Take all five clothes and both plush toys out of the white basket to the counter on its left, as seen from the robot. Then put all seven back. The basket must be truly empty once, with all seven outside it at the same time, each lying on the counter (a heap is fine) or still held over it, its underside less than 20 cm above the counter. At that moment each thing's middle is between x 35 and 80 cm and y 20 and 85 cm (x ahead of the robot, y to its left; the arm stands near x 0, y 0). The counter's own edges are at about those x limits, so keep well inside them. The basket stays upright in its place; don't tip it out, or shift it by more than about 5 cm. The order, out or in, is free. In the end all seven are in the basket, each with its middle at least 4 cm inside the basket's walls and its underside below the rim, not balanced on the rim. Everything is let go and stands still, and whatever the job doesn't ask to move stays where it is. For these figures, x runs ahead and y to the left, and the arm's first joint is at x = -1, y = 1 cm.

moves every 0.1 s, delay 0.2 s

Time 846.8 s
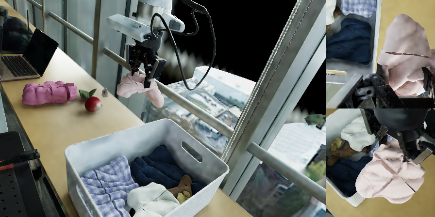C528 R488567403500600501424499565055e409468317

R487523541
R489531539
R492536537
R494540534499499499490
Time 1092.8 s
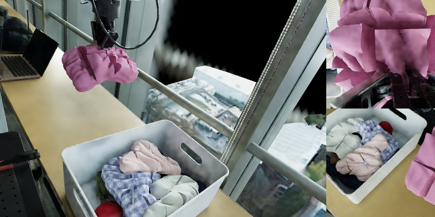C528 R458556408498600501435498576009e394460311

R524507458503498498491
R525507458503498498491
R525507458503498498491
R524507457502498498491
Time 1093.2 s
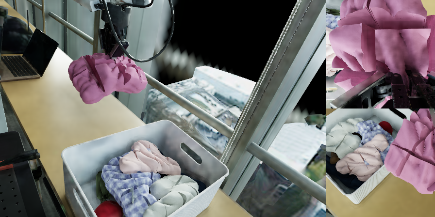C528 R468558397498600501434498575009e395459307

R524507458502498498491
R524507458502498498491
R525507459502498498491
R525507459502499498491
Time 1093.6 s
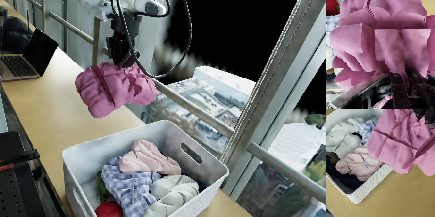C528 R477560386498600500434498575009e396459305

R525508459502499498491
R525508459502498497491
R526509460502498497491
R526510460501498497491
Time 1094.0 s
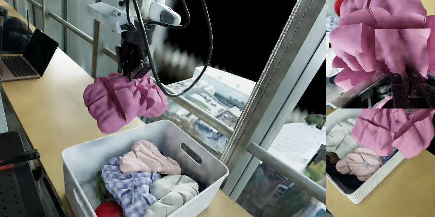C528 R486561374497600500433498574009e398459303

R527511461501498498491
R527514462501498498491
R528517462501498498491
R528524466501498497491
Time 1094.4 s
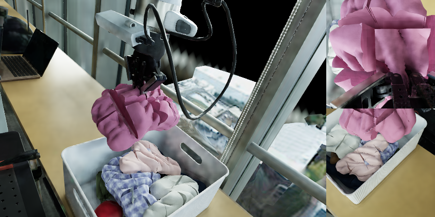C528 R494563363498600499432499574009e400459302

R526530469501498497491
R521539476
R516545480
R511550486
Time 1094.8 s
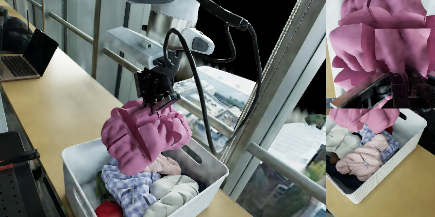C528 R503569353498600499432500573009e404461303

R507552490
R504553494
R502550496
R501538497
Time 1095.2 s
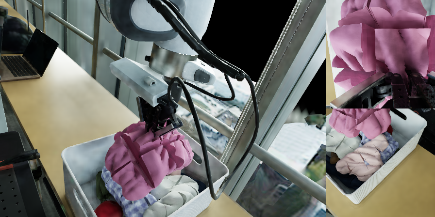C528 R506583350498600498431500573009e409464306

R500532497
R500526498
R499524498
R498522499
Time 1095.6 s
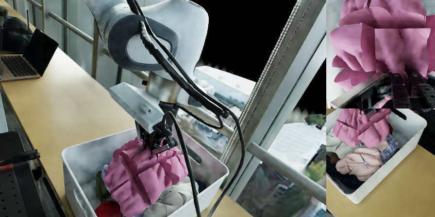C528 R507593349498600498431500573009e413467310

R497520499
R497517500
R497515500
R497514499
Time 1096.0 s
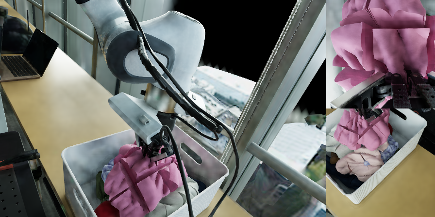C528 R507598349498600498431501573009e415468312

R497514499
R497513499
R497510499502500499540
R497508499502500499540
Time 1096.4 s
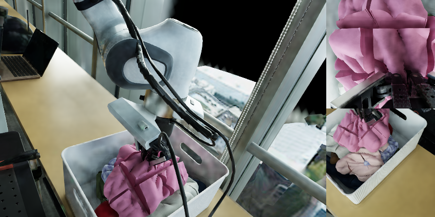C528 R507601349499600498431501573009e417469313

R498505499502500498540
R498504499502500498540
R498504499502500498540
R498504499502500498540
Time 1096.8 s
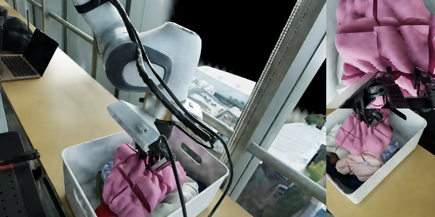C528 R507602349498600498431501573039e417470313

R497504499502500499540
R497503498502499499531
R497501499501499499521
R498499500501499500512
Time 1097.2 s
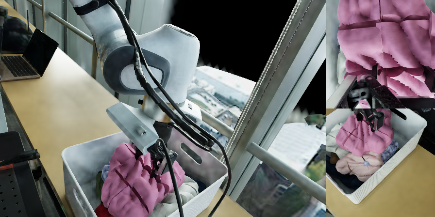C528 R507604349500600499431500573076e418470313

R497497500
R498496501
R498496500
R498497500
